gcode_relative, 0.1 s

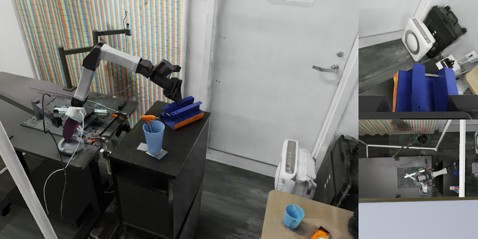R 513 176 80, 60 48 -64, 79 -47 39, 22. Camera 982 -1000 872, -30 76 -58, 93 38 2

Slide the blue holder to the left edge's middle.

G91 G1 X-1.6 Y3.9 Z0.0 A-0.2 B0.0 C-4.1 S0.3
